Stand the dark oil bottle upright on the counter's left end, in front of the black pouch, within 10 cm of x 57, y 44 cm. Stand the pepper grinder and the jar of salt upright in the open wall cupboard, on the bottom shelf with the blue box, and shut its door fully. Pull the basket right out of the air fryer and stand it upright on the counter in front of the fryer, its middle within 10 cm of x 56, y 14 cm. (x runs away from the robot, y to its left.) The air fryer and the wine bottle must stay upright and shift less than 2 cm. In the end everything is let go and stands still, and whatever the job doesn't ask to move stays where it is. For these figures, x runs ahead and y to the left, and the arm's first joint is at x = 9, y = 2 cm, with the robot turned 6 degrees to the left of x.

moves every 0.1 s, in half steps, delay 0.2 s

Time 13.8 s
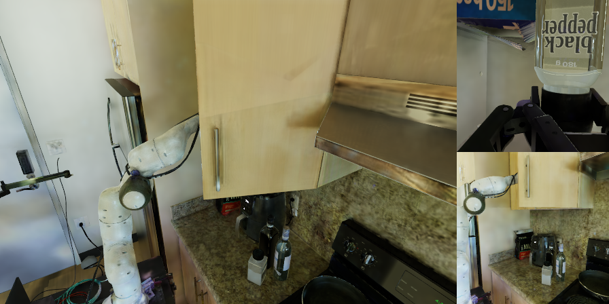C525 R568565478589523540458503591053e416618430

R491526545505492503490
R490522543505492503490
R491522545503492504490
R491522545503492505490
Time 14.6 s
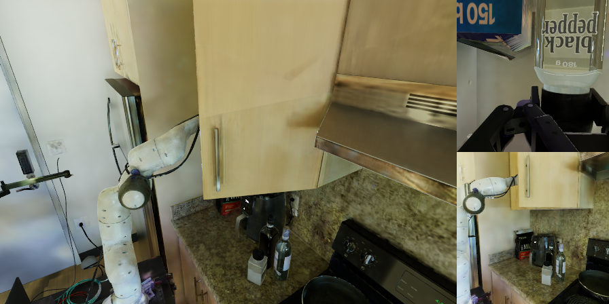C525 R566569484587524543455500589053e415618431

hold
hold
hold
hold
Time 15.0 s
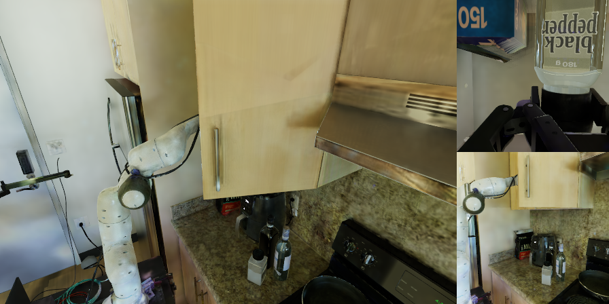C525 R566569484587523544455499589053e415617431

R502500498498500500525
R502500498498500500525
R502500498500500500525
R502500500500500500518
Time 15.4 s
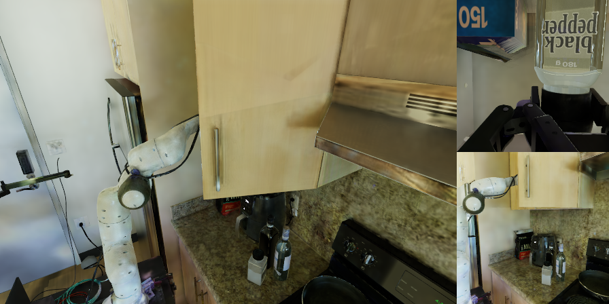C525 R566569484587523544455500589064e415617431

R502500500500500500509
hold
hold
hold
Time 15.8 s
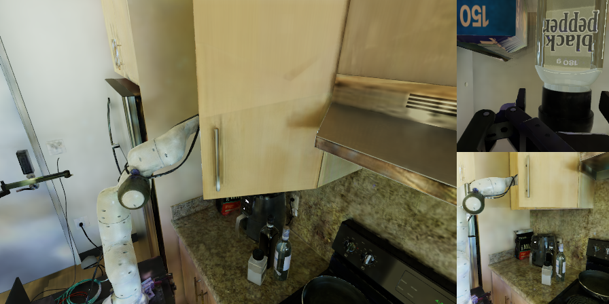C525 R566569484587523544455500589078e414617430

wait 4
R477494488
R450488475
R439486471500500498500
R420498465
R407512463497498496500
R411524471
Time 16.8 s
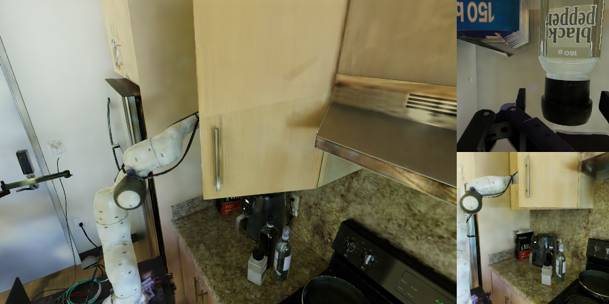C525 R561566480587522544455499589078e409616428

R418554480
R426578488496496499500
R436586494496496499500
R439596500495496497500
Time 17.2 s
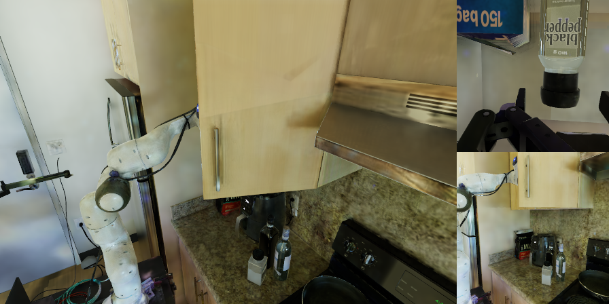C525 R552569475587521545454500589078e398613422

R441598502495496497500
R445590503496496499500
R446590505498494498500
R446588505498494498500
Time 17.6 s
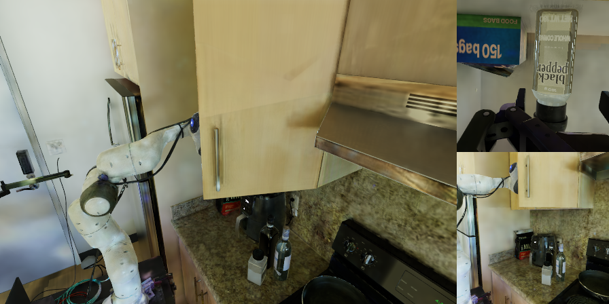C525 R546582475586522545453503588078e389613416

R450580504500494498500
R451584502498494498500
R453586501498494498500
R455578501
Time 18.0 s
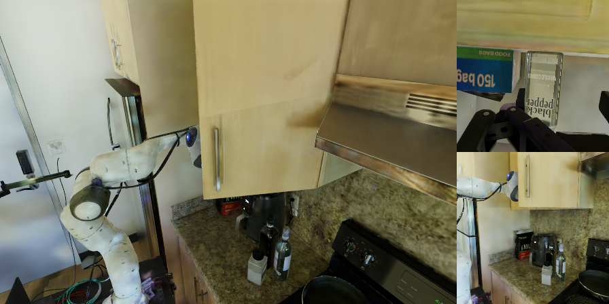C525 R541597475585523547451504587078e384613411

R455580501
R453582501500494498500
R458576502500494498500
R457578500500494498500
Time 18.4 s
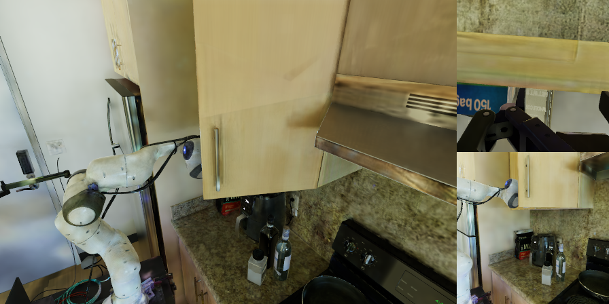C525 R538608475585524547450505587078e381614407

R455580501500494498500
R455584501500492498500
R455586499498492500500
R455586497498492500500e496520438
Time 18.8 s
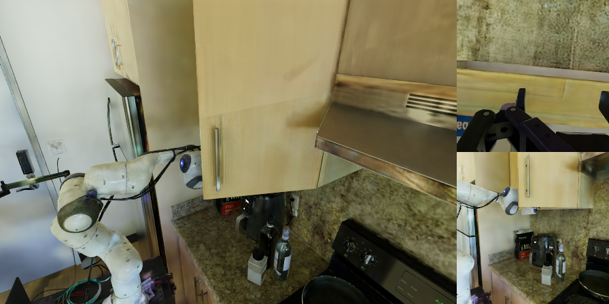C525 R534621475584525548449506586078e380616401

R458574494500494500500
R458574494500492498500
R458576494500492498500
R463562497499492496500
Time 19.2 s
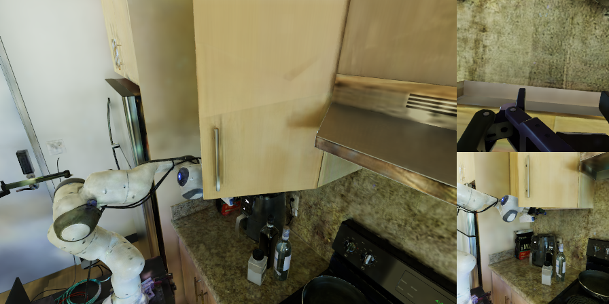C525 R530635473582528549447506585078e380617395

R464562493499490496500
R465564489499490496500
R469554490502490498500
R470558484502490498500
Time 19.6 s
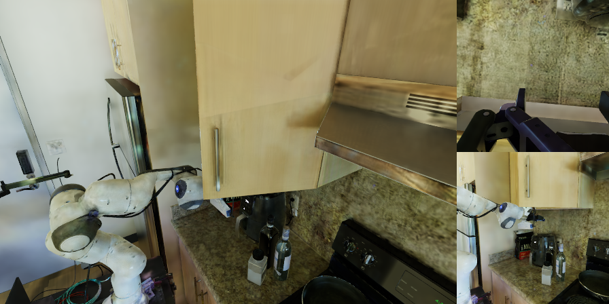C525 R526648471581530551445507583078e382620388

R471558479502490498500
R475556478502490498500
R476560474504490497500
R478560472505488495500
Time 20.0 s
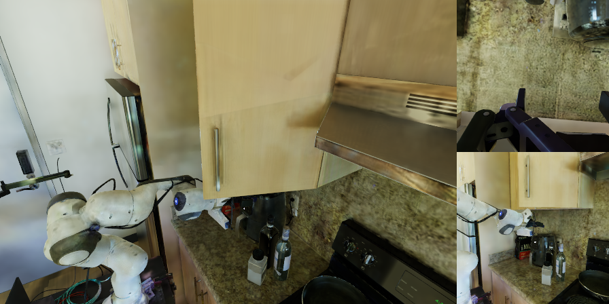C525 R524660467579532552443507582078e384624380

R478556474505488495500
R480558473507488495500
R482558471507488495500
R484556471507490495500
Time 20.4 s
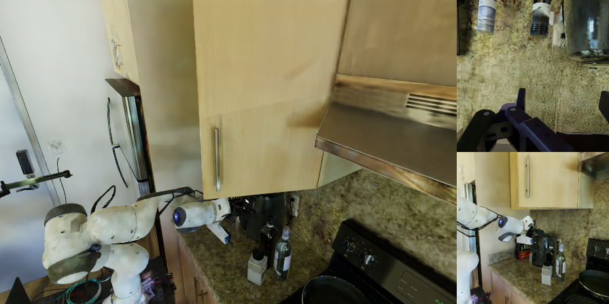C525 R523672461577533554441506580078e387630371

R486558470509490494500
R488558470509490494500
R490560469509490494500
R492540479509492494500
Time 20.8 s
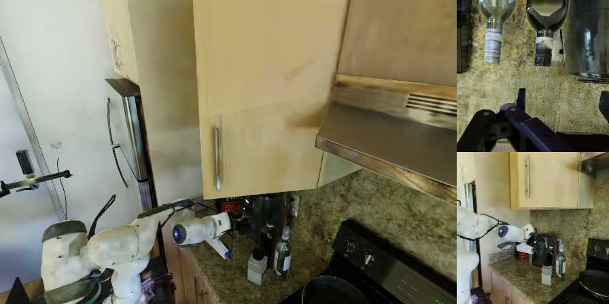C525 R521685454575534557438505578078e389639362

R494540479509492492500
R496544478509492492500
R498556472509492492500
R500542480509494492500
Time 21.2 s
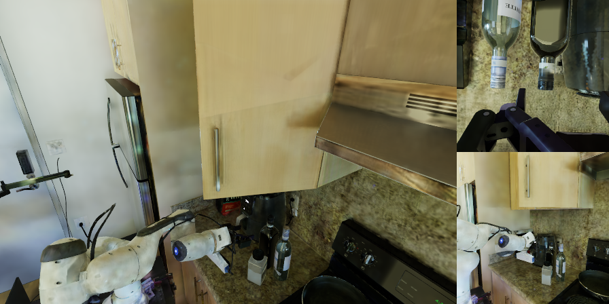C525 R520696449573534559436503577078e390648354

R500544482511494492500
R502548481511494492500
R504556477511494492500
R505544483509494492500
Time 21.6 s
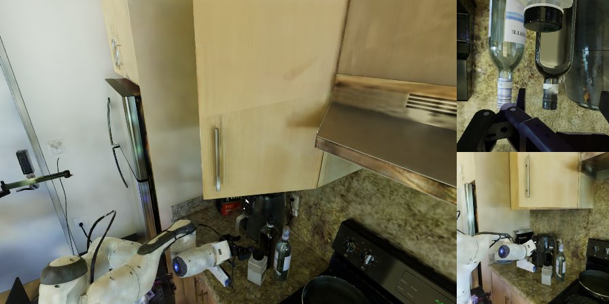C525 R520706444572533561435502576078e391658348

R506536487509494492500
R508528490509494492500
R512526487507496493500
R514522487507496493500
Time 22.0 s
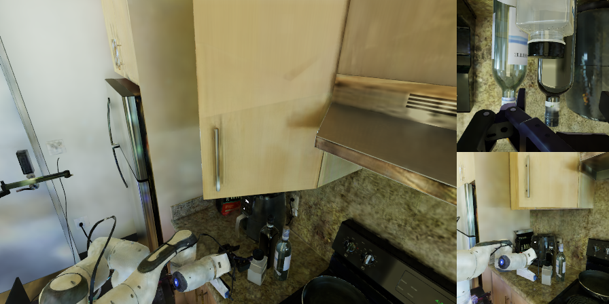C525 R519716441571531563434500575078e390668344

R514516489505498493500
R515512491505498493500
R515508491505498493500
R515508491503498493500
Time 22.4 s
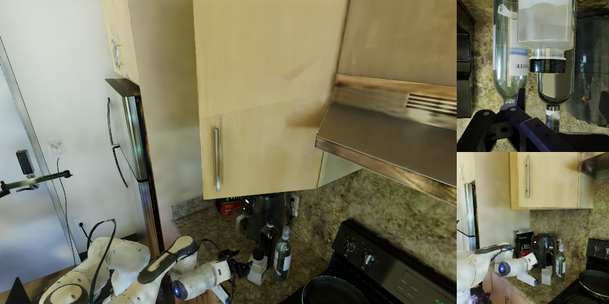C525 R519721440571530564433499574078e389674342

R515508491503498493500
R515508491503498493500
R515504493503498493500
R515498493503498493500
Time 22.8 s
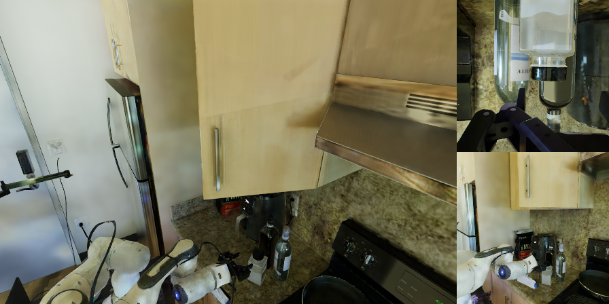C525 R519723439571529564433499574078e389677341

R513494495503498493500
R513492495503500493500
R511492496
R511492496
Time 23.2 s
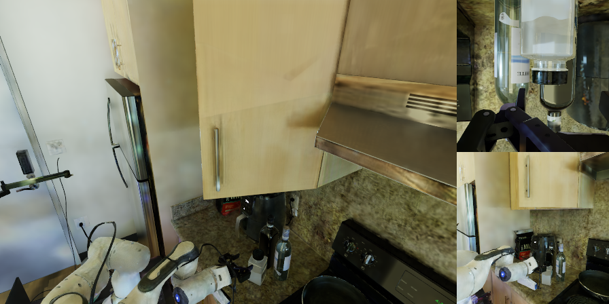C525 R519724439571528565433499574078e389679341

R511494496
R508496498
R506498501
hold
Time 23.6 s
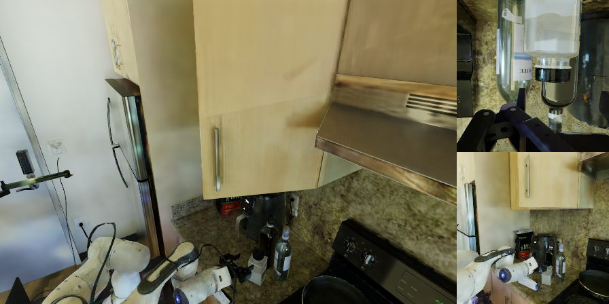C525 R520723438572526565433500574078e389681341

hold
hold
hold
hold
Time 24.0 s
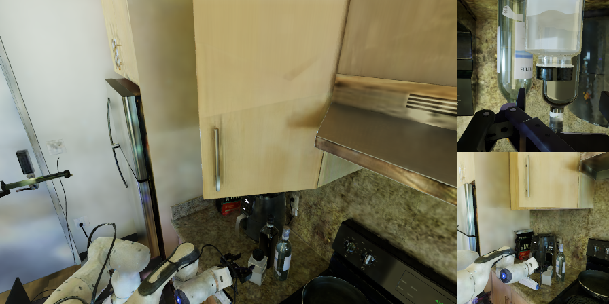C525 R521723438572525565433500574078e390682340

hold
R520510516
R540518537502498500500
R542518535
R551516541
R552512537504502497500
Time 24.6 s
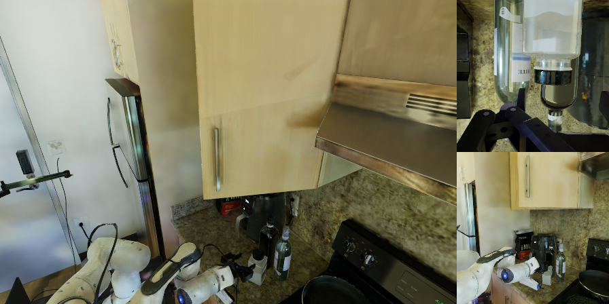C525 R523725442570526567431500572078e395683341

R549510533
R539508521
R534506516503504495500
R529504511503504495500
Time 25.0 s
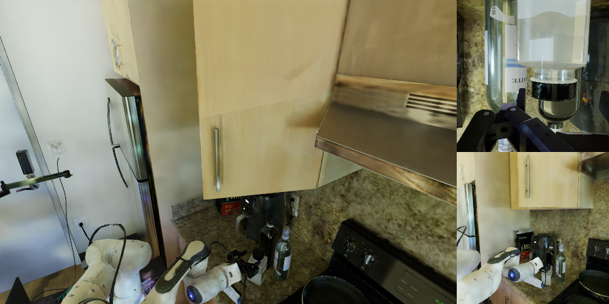C525 R530728448569525568430499571078e405686342

R526502509503504495500
R524500509501504496500
R522500510501504494500
R520500508499504494500
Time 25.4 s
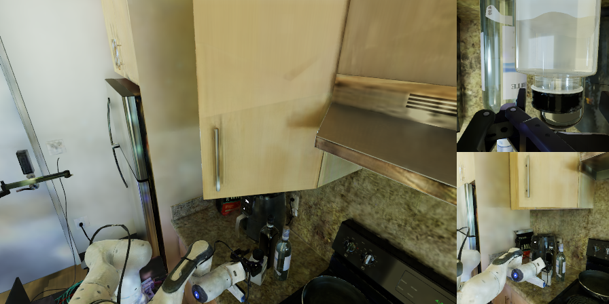C525 R533729451569524569430498571078e411689343

R520502508499504494500
R520500506499504494500
R517500503499506494500
R512498498499506494500
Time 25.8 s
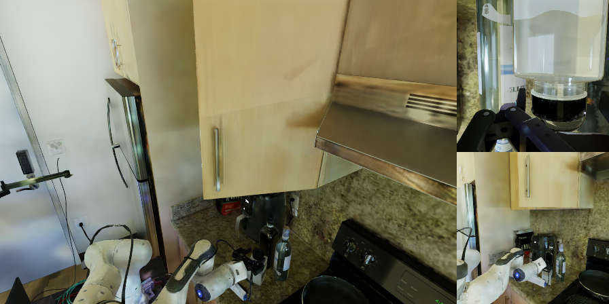C525 R535729453568524569429498571078e414690344

R507498496499506494500
R505496495499504496500
R505496493499504496500
R505496493499504496500
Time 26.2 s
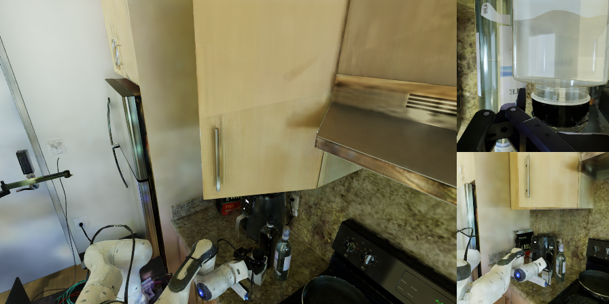C525 R536730454569523569430498571078e415691344

R505496495
R504496497
hold
hold
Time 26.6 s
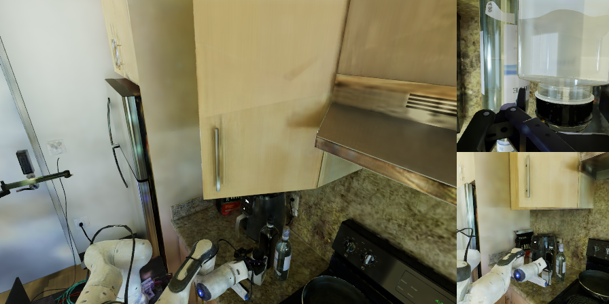C525 R536729453570522568431499572078e415692344

hold
hold
hold
R498500500500500500460
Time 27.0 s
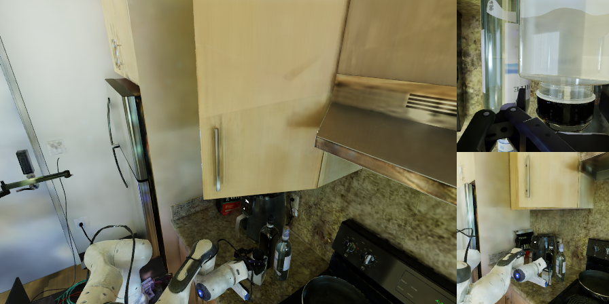C525 R536729453571522567431500572078e415692344

R498500500500500500460
R498500500500500500460
R498500500500500500460
R498500500500500500460
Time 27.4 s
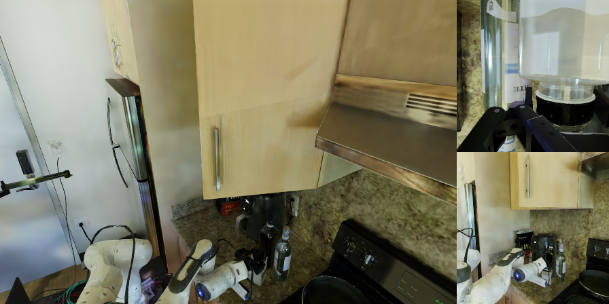C525 R536729453571522567431500572056e415692344

R498500500500500500460
R498500500500500500460
R498500500500500500460
hold
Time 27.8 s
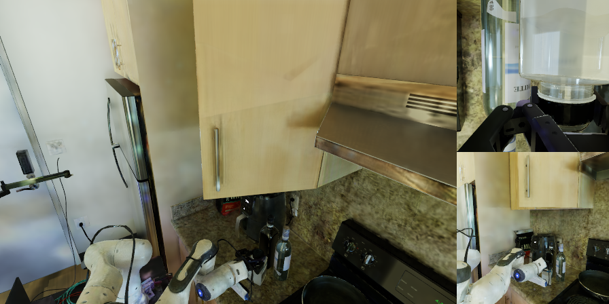C525 R537729453571522567431500572053e415692344

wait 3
R498474500
R496448501
R487410505
R478378504
R469360508
R460360512
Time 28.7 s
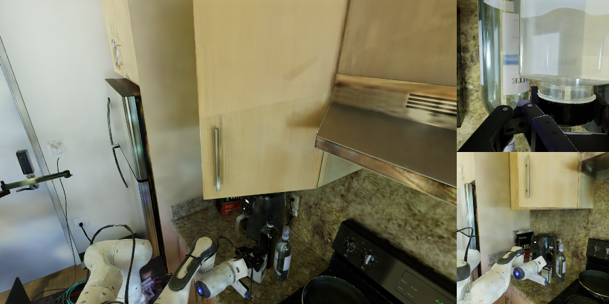C525 R536721454571520568431499573053e414688344

R457368519495500505490
R456376525493500505490
R459382531493502505490
R462386534493502507490
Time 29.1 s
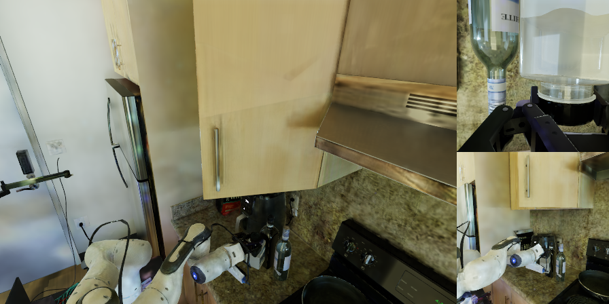C525 R531701456571518568431500572053e410674345

R465386538495504507490
R467386539495506505490
R468384543495506505490
R470384545495506505490
